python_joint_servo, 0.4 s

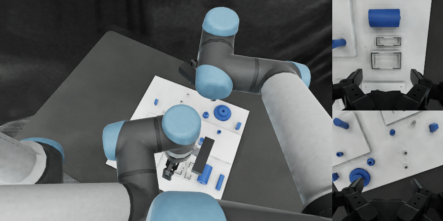R joints -164 -65 95 -120 -90 -144, 557 52 114, 0 -1 -100, 34 94 -1, 85. L joints -234 -92 138 -136 -90 34, 319 37 71, 0 0 -100, -100 -3 0, 85. Camera 154 -10 766, 39 19 -90, 44 -90 0
right.servo_j([-2.858, -1.130, 1.658, -2.099, -1.577, -2.505])
right.gripper.move(0.085)
left.servo_j([-4.086, -1.605, 2.400, -2.365, -1.570, 0.599])
left.gripper.move(0.085)

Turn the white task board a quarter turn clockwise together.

right.servo_j([-2.792, -1.043, 1.622, -2.150, -1.568, -2.778])
